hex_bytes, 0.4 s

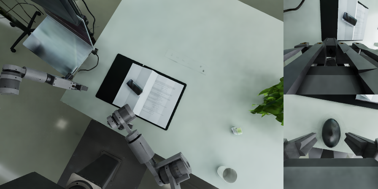R -123 1057 19, -1 100 0, 96 1 -29, 71. L -310 912 205, 48 88 -1, 81 -45 -38, 0. Camera 1084, 0 98 18, 100 0 0

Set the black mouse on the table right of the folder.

8228128727FB7FA7F998C800800800800800800FFF
